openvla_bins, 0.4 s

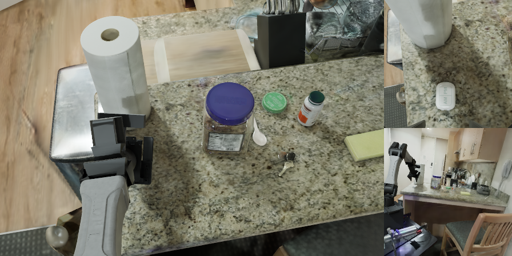R -143 104 806, 2 -8 100, 100 5 -1, 66. Camera 817, 1 -56 -83

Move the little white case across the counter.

128 128 128 129 128 128 228
